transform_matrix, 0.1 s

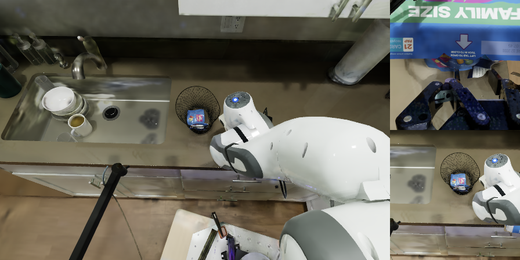R 400 142 19, 0 -24 -97, -100 -5 1, 47. Camera 41 236 813, 45 14 -88, 29 -96 0
matrix: 0.054 -0.999 0.002 0.400 -0.969 -0.053 -0.243 0.142 0.242 0.011 -0.970 0.019; gripper: 0.047

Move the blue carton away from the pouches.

matrix: 0.004 -0.999 0.053 0.396 -0.963 -0.018 -0.268 0.155 0.269 -0.050 -0.962 0.036; gripper: 0.088
